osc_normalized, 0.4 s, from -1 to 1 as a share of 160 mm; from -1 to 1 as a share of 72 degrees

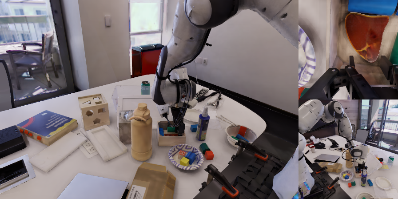R 506 -122 33, -12 -1 -99, 82 -57 -9, 46. Camera 35 516 639, 65 -60 -47, -67 -75 2

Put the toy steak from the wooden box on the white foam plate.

[0.000, 0.002, -0.031, -0.010, -0.001, -0.044, -0.05]
